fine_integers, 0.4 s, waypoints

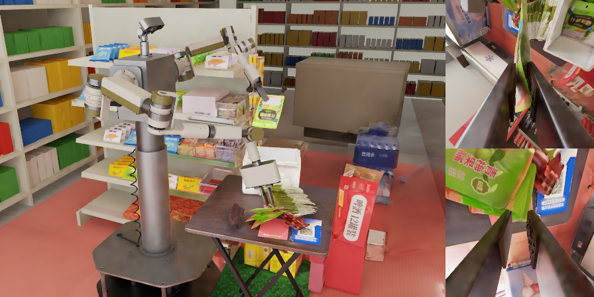R 657 -210 134, 34 0 -94, 94 0 34, 15. L 529 175 464, 61 -40 -69, -19 77 -61, 10. Camera 990 -1678 909, -32 88 -34, 94 34 0
65657,-20956,13395,20381,20333,3556,1537,52866,17468,46356,-5180,24136,-7508,993

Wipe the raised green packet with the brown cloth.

65817,-20944,13024,20421,20446,3401,1407,52925,17398,46456,-5324,24095,-7628,494
